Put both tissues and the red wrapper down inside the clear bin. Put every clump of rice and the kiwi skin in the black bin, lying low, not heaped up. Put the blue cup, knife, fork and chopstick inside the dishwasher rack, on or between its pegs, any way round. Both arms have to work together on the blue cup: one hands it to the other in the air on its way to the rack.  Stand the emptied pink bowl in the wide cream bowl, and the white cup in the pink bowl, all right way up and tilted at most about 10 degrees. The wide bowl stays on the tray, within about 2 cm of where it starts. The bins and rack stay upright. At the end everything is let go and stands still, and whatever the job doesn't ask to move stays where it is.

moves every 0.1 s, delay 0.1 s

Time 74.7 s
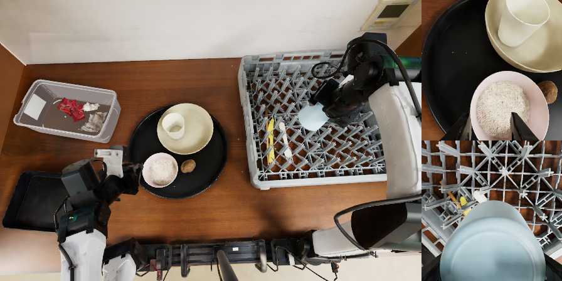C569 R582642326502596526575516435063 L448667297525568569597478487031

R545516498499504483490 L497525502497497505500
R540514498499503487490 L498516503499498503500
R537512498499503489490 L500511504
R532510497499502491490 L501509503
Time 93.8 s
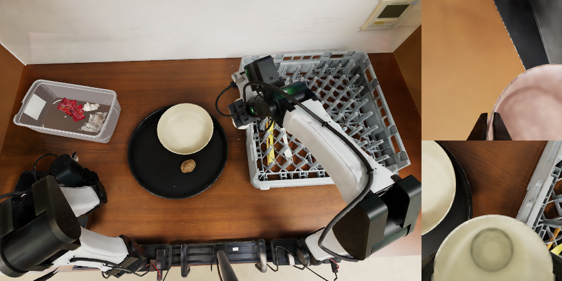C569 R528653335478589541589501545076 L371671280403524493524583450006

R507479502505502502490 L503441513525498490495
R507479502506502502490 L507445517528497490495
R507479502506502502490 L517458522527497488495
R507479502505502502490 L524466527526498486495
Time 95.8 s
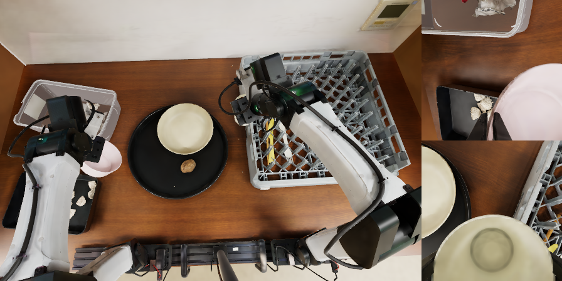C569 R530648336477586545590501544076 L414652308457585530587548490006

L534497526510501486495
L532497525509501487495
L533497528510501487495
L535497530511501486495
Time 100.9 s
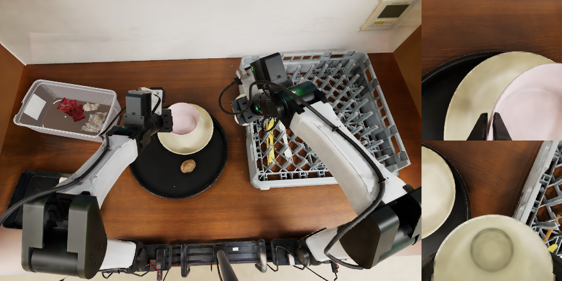C569 R530648336477586546590501544076 L467670341520575563598483489006

hold
hold
L502507502498501500495
L504515503496501499495
L504528504496501499495
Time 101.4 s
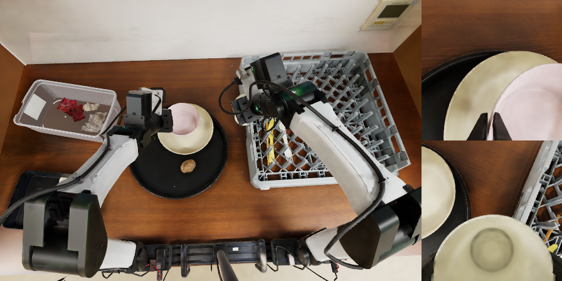C569 R530648336477586546590501544076 L467672341520576562598483489006

L503533505
L502524501
L502526493496501499495
L502523492496501499495
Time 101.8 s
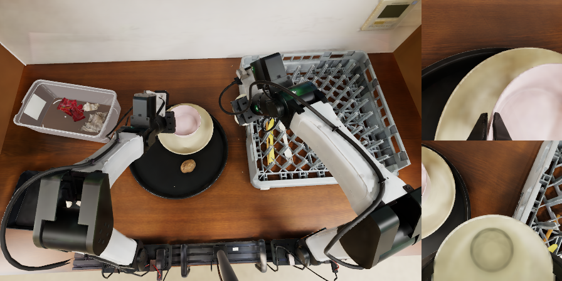C569 R530648336477586546590501544076 L468680344520576562598483489006

L501524493497501499495
L501525492497501499495
L501519492497501499495
L501513492497501499495
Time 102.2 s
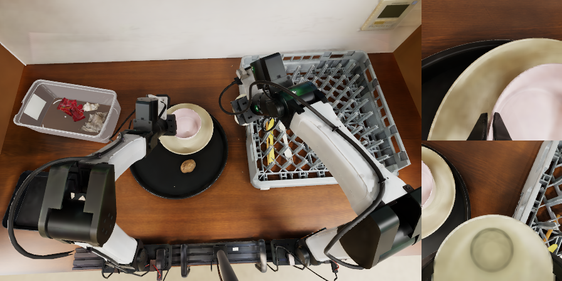C569 R530648336477586546590501544076 L468686344520576562598483489006

L501507493498501499516
L502506493498501499516
L501506493497501499512
L501507492497501499500
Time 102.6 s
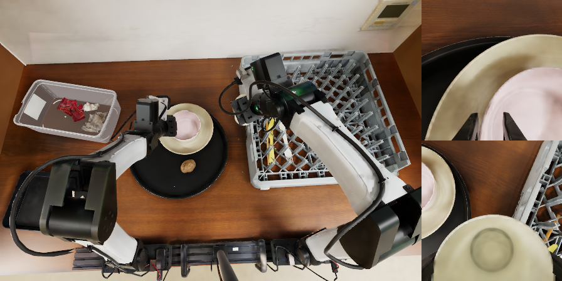C569 R530648336477586546590501544076 L468686344520576562598483489020

L501506493
L501506493
L501506493
L501506493
L501496495
L501486498
L501464501
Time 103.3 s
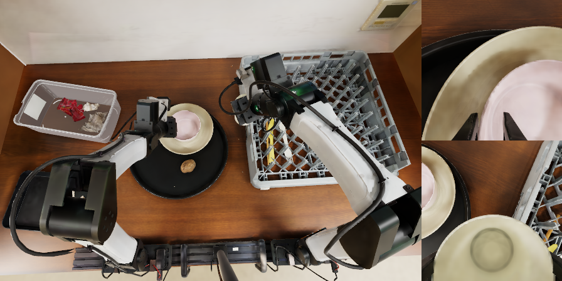C569 R530648336477586546590501544076 L468688342520579558598483490020

L501440508504499499500
L506432500504494501500
L511435489503489502500
L514454477500486503540
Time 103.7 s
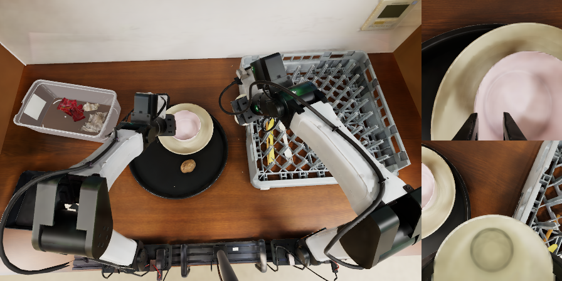C569 R530648336477586546590501544076 L469678338518583552598484492020

L511467473499483504540
L507474471499482504532
L502478481501484503514
L502482479501484503507
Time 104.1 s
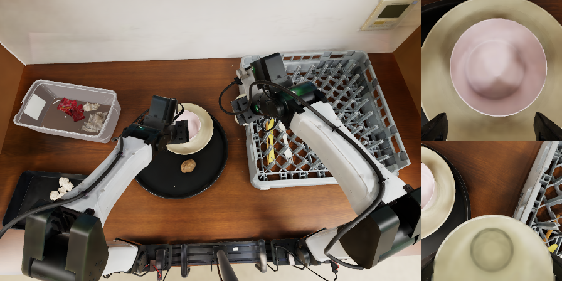C569 R530648336477586546590501544076 L476671326510587548599488502069

L503489472498483504500
L507490465497483504500
L503489476500485503500
L502494477501483503500
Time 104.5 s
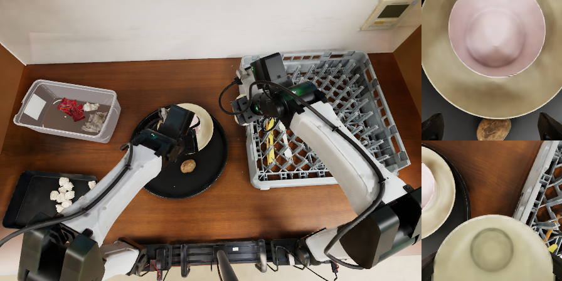C569 R530648336477586546590501544076 L480670316500591542599494512073

L503500473499482504500
L505503469498482504500
L500501481500485502500
L496507489501487502500
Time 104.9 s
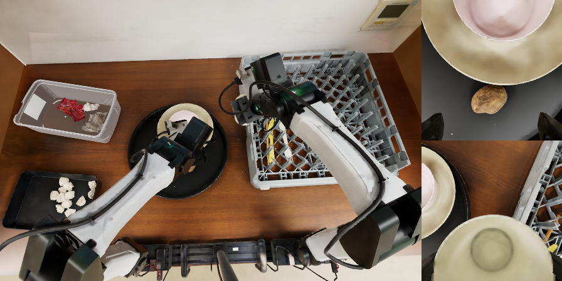C569 R530648336477586546590501544076 L484671306492593537597499524073

L494512491501489502500
L495516490499492503500
L496516493500493503500
L495514497501495503500
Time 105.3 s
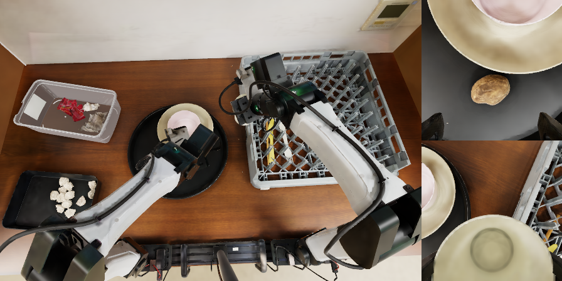C569 R530648336477586546590501544076 L484675303489593535595500531073

L494512499501496503500
L494510500501497503500
L494510501501497502500
L494510501501498502500
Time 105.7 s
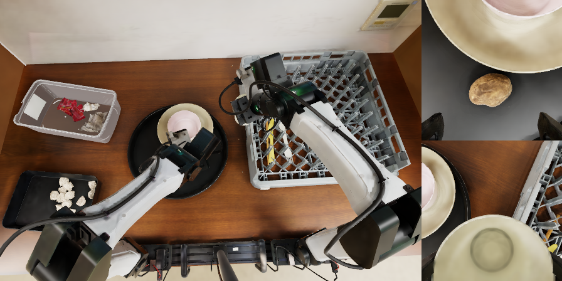C569 R530648336477586546590501544076 L484678302488593534594500533073

L493510500501498503500
L493508500501498503500
L493505500501498503500
L493502501501498503500
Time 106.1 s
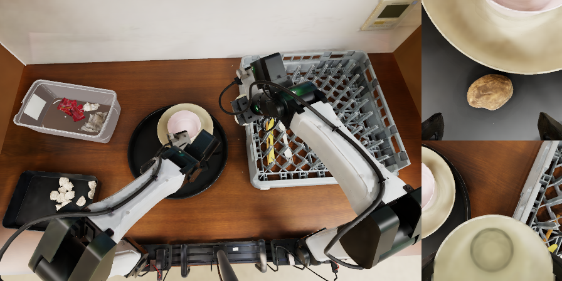C569 R530648336477586546590501544076 L484681302488593534594500533073

L493502501501498503500
L494502501501498502500
L494501501502498502500
L494501501502498502500
L493501500501498503500
L493500501501498503500
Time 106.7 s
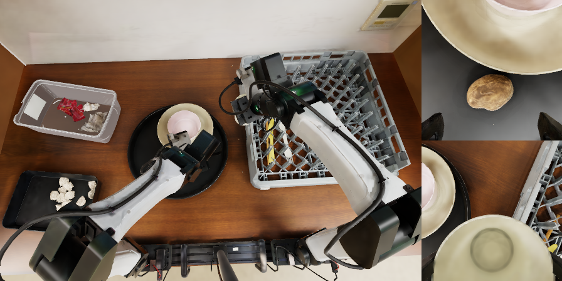C569 R530648336477586546590501544076 L484681302488593534594500533073

L493500501502498502500
L494500501502498502500
L493500501501498503500
L494500501501498503500
L494500501502498502500
L494500501502498502500
L494500501501498502500
L494499501502498502500
L494499501502498502500
L494499501502498502500
L494499501501498502500
L494499501502498502500
L494499501501498502500
L494500501501498502500
L495499501
L495499501
L495499501
L496505502501501502500
L497511502501504502500
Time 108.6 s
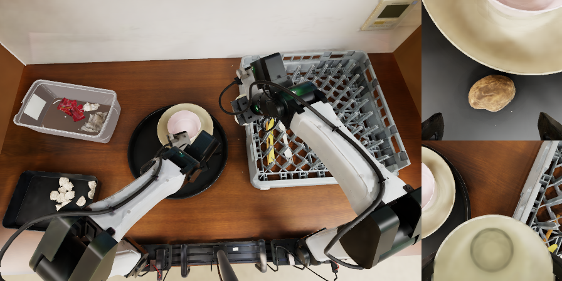C569 R530648336477586546590501544076 L484681302487593534594501534073

L498521501501508502500
L498528500499511503500
L497530499498510503500
L497529499497508503500
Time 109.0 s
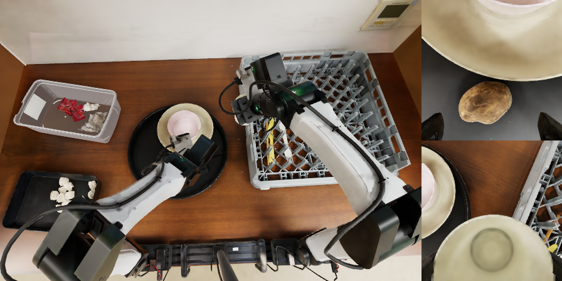C569 R530648336477586546590501544076 L485687303490592538596499528073

L496526499497505502500
L495524499497503502500
L496516499498502501500
L496509498
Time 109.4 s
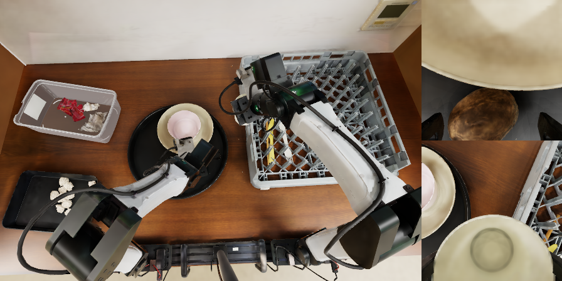C569 R530648336477586546590501544076 L485695304490592538597501523073

L497504499498501500460
L497502500498501500460
L497502500499501500471
L498502500499501500483
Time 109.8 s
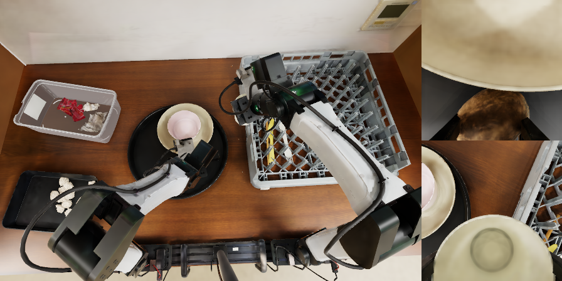C569 R530648336477586546590501544076 L484696303490592538597501523041

L498502500499501500483
L498502500499501500483
L498502500
L498502500
L498492500
L498482500
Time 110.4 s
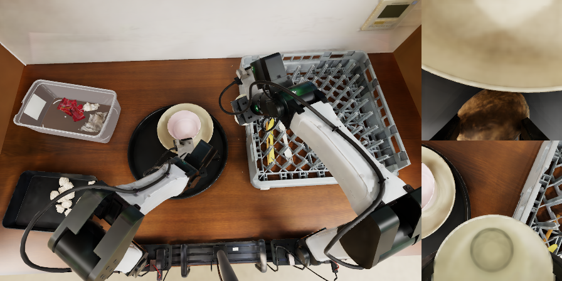C569 R530648336477586546590501544076 L484696303490592537597501522041

L500467501
L504453506502500497490
L508447512505500495490
L499448512506499495490
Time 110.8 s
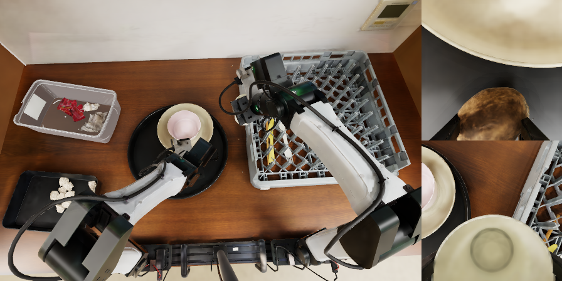C569 R530648336477586546590501544076 L482690301487594533597506521041

L488452507505499496490
L489464506504499497490
L483471505504500497490
L475476502503500497490
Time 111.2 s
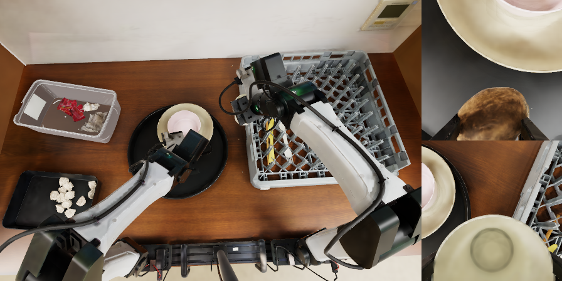C569 R530648336477586546590501544076 L478679301488593534597504524041

L465475499503499498490
L476483496
L475490493
L470493491499502499490
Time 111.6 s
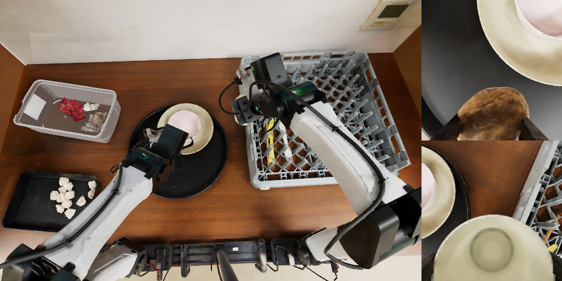C569 R530648336477586546590501544076 L468673302488592536596502527041

L461490489
L474490492
L475492492500503500490
L471495491
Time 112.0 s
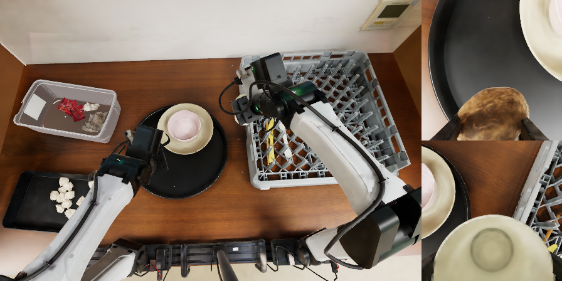C569 R530648336477586546590501544076 L457671300488593536596501529041

L462494489500502500490
L475494492500503499490
L476495492500504499490
L472496492500504499490
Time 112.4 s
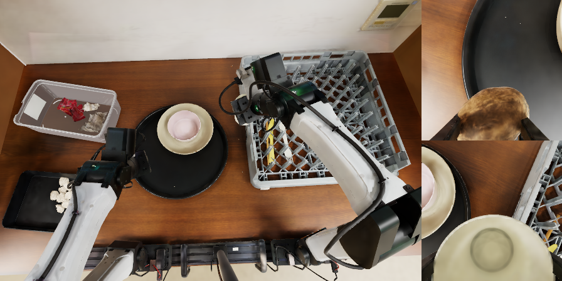C569 R530648336477586546590501544076 L445670299487593535595501532041

L464495490500503499490
L477495493500505499490
L479495493500506499490
L474495493501505499490
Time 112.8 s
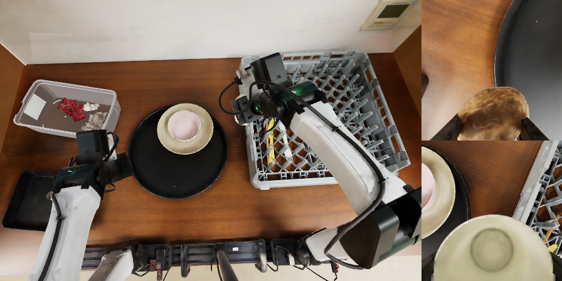C569 R530648336477586546590501544076 L433669296486593534594502534041

L465494493501503499490
L478494496502505499490
R495500501 L478494499502505499490
R489499501500499500490 L472493500503505499490
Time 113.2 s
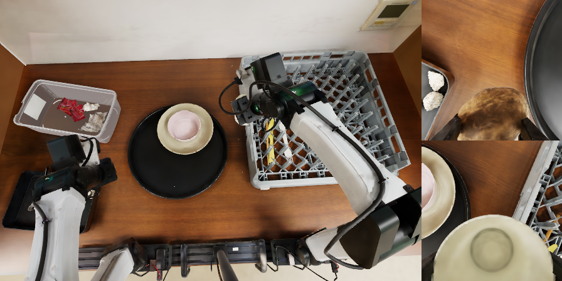C569 R530648336477586546590501544076 L423670293486593533594501535041

R484499502500498500490 L462492500503503500490
R486500502 L474489505504505501490
R476504500498497499490 L473488507505505501490
R467508500497496499490 L467489505505504501490
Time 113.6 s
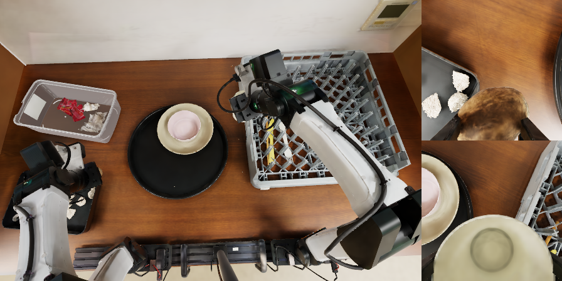C569 R528645337475584548589501545076 L413671290488594531593500536041

R459509501496495499490 L458489503505503501490
R470512500496496498490 L471489505504504501490
R470511501496496498490 L471489506505504502490
R465510501497496498490 L466490505505504502490
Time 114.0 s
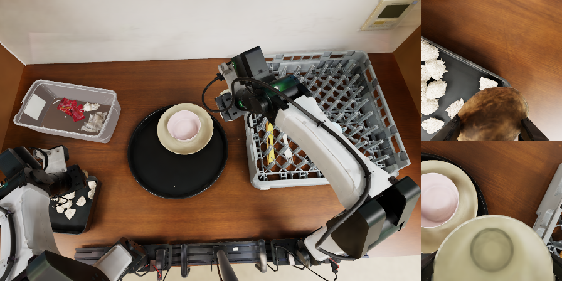C569 R518644338472584546586501551076 L402671288488594531593500537041

R456509501497494498490 L457492503505502502490
R466512499496496498490 L469491505504503501490
R467515500497496498490 L469492505504503502490
R465516501497495498490 L464492504505503502490
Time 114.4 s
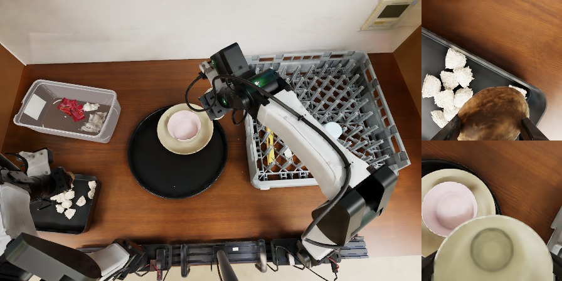C569 R507643339469584544583501556076 L391672287488594531593499538041

R456516500497493498490 L457495501504502501490
R466517498496495498490 L468494504504502502490
R468523498496494498490 L468494505504503502490
R466527498497493498490 L464495504505502502490
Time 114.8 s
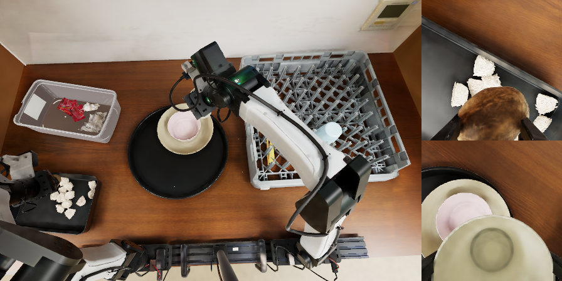C569 R497644340467584543579501561076 L380674286488594531592499539041

R459531498497491498490 L455498501504501502490
R466528497497493497490 L468497502504501502490
R471529497497493498490 L472498504504502502490
R476527498498494499490 L473498505505502502490
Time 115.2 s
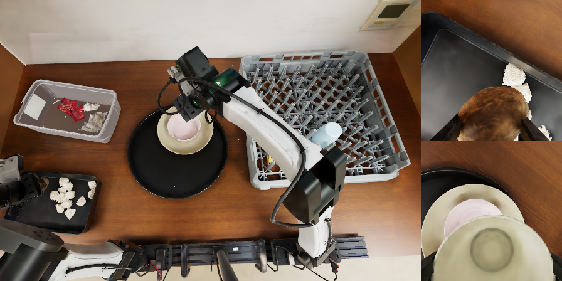C569 R488649341466585540576500565076 L370676284488594531592499540041

R476528498498494499490 L470499504504502502490
R477529496497494498490 L474500503504501502490
R479528495497494498490 L478497505504502502490
R482523495497495499490 L483495505504501502490
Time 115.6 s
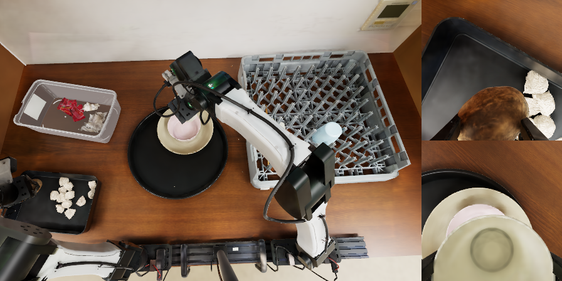C569 R484654342464585539574500568076 L362679283488594532592498540041

R485521495498496499490 L486496506504501502490
R487522495498496499490 L488498506504501502490
R488525494497497498490 L488499506504501502490
R491530492496497497490 L489499505504501501490
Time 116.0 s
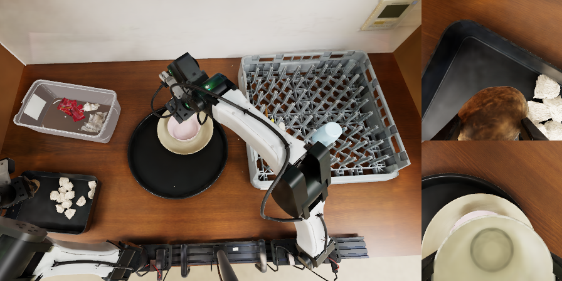C569 R482654343463584540572500569076 L360681283488594532592499540041

R491534491495497497490 L489499505504501501490
R492536490494497496490 L489498506504501501490
R494535489494497496490 L490495507504501502490
R494532489494497496490 L491493507504501502490
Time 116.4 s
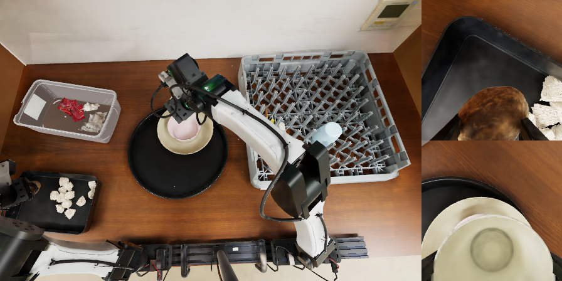C569 R481655343462583541572499569076 L359683283488594532592498540041

R494531489494497496490 L492492506504501502490
R494529489494497496490 L493492506504501502490
R494529489494497496490 L493492506504501502490
R494529489494497496490 L493492506504501502490
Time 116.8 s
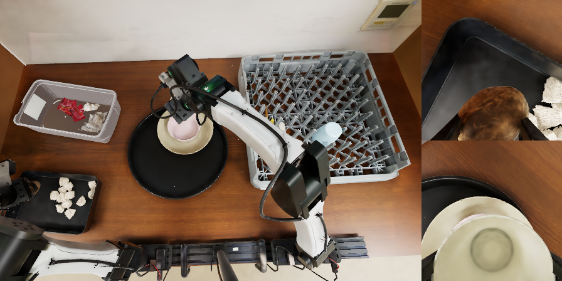C569 R481656343462583540572500569076 L358683283488594532592498539041

R494529489494497496490 L494492506504501501490
R494529489494497496490 L494492506503501501490
R495525490495498497490 L494492506503501501490
R498516493497499498490 L493492506503501501490
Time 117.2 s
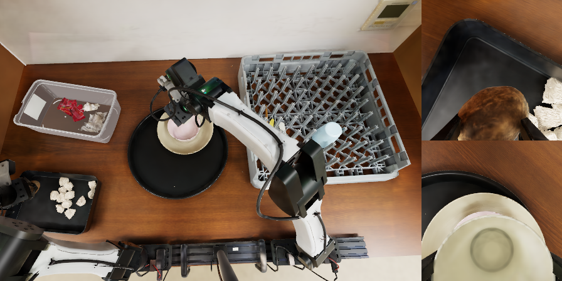C569 R480660342462585537571500571076 L358683283488594532592499539041

R500506497 L494493505503501501490
L495493505503501501490
L495493505503501501490
L495493505503501501490
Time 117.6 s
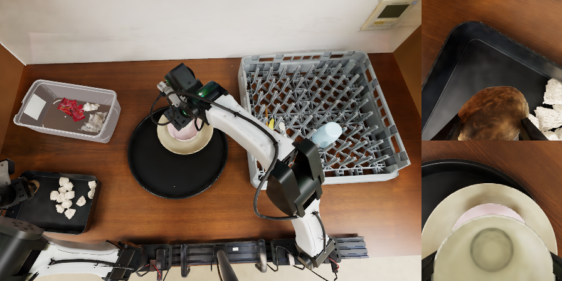C569 R480663340464586535570501571076 L358683283487594532592499539041

R500498501 L495493505503501501490
R500498501 L495493505503500501490
R500497501 L495493505503500501490
R500498501 L496494505503500501490
R500498501 L496494505503500501490
R500497501 L496494504503500501490
R500497501 L496494504
R500498501 L496494504
R500497501 L496494504
R500498501 L496494504
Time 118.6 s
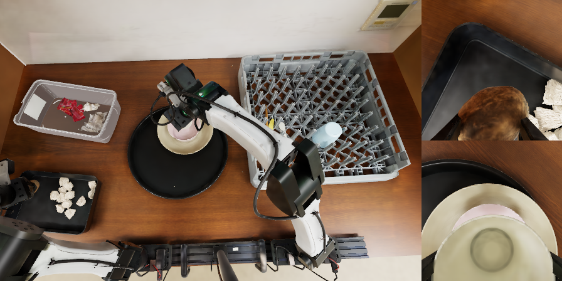C569 R479664340464586535570501571076 L358683283487594533592499539040

R500497501 L496494504
R500497501 L496495503
R500497501 L497497502
R500498501 L498499500
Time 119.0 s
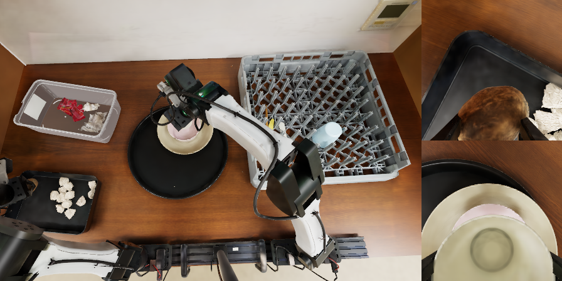C569 R479664340464586535570501571076 L357682284487593535592499539040

R500497501
R500498501
R500498501
R500498501
R498507500
R496517500
R498529498 L501509500
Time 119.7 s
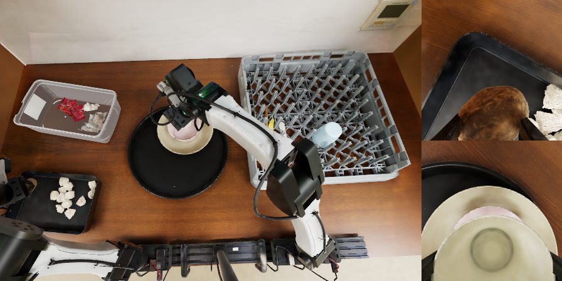C569 R479664341463585536570501571076 L357681284487593535592499539040

R499536498 L501517500
R501533498 L505532498
R502528498 L511546496498500495490
R502522499 L515548494497500493490
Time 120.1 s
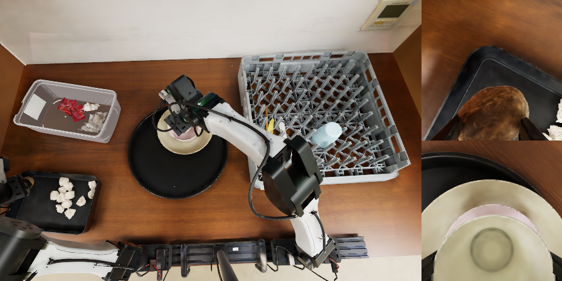C569 R478674340462585536570501572076 L353684286481591538592503539040

R501519499 L515541494497501494490
R501514500 L513526495498501495490
R501510499 L513516495498500496490
R501506500499501499517 L512511495498500496514
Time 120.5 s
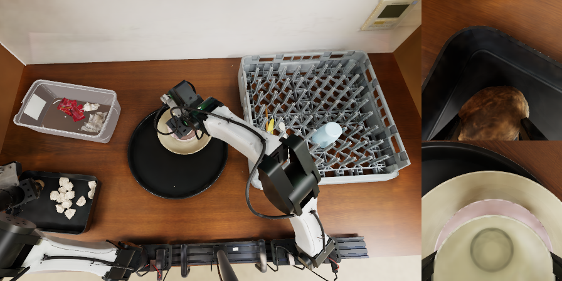C569 R478678340462585536570501572076 L354694286484592537592501539040

R501504500499501499517 L512511495498500496513
R501504500499501499512 L512510495498500497509
R500504500 L511510495498500497500
R500504500 L512510495498500496500
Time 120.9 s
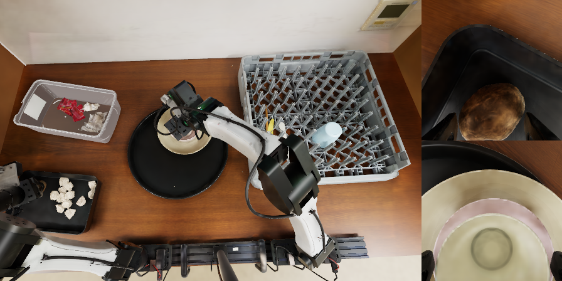C569 R478678340463586536570501572091 L354694285484592537592501539052

R501504500 L511509495498500497500
R500504500 L511509496498501497500
R500504500 L511509496498501497500
R502495498 L511499495498500497500
R504485496 L511489495498500497500
R508464493 L510473496498498497500
R509441493 L503454498499496500500
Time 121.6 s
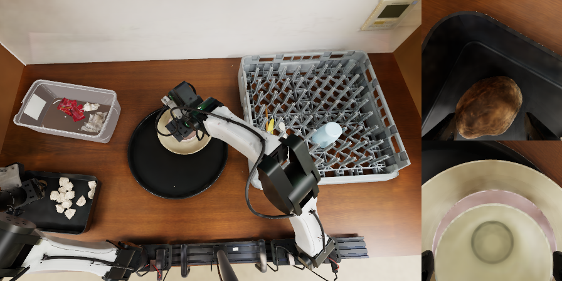C569 R480680338466588532570501572091 L357694284488593535592497539052

R513424495505501505500 L493443502500489504500
R506427502509501508500 L491455502501490505500
R513432500508501507500 L494463500499485503500
R526453494505501504500 L503476497498484499540
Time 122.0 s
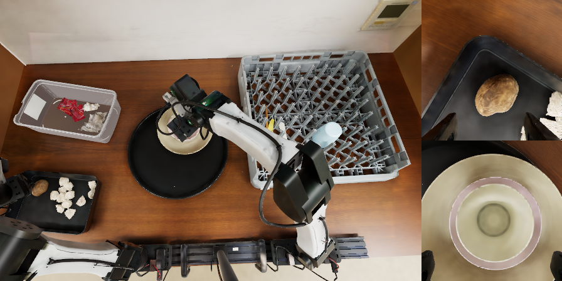C569 R484667334466588532570501572091 L355681285485593535589498546052

R537465490503501503500 L506479498497482500540
R544471487503501503500 L507478500498482501520
R533477495503501503500 L507482500498486501500
R532478494503501502500 L516479498497485500500
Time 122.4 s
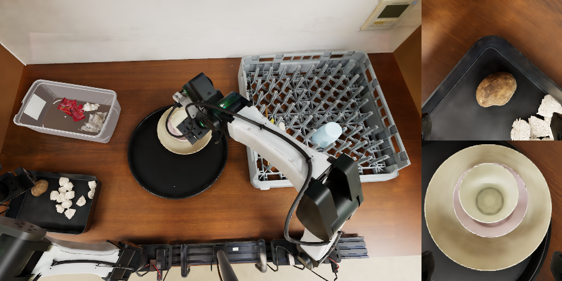C569 R493660329465588533570501572091 L355677284481593531581497559091

R534481490502500502500 L525474497496483500500
R539481488502500502500 L529470497497483501500
R533479492503501503500 L529471495497483501500
R523481495503500502500 L526479492496484499500
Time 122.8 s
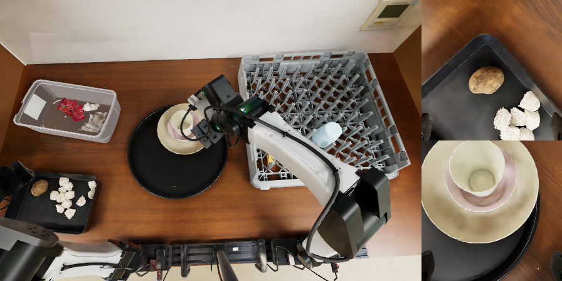C569 R503657325464588533570502572091 L360668285477593527572498570091

R516485496502500502500 L524485493496486498500
R515489497 L521488493496489499500
R515489497 L517488494497491500500
R513488498 L514490494497493501500
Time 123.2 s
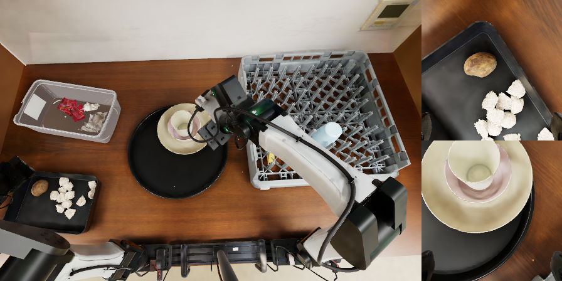C569 R506656323463587533569502572091 L366663284476594523563497578091

R510488499 L512491495497494501500
R509489500 L513491495497495500500
R509490500 L513490495497495501500
R509490500 L511487497498495502500
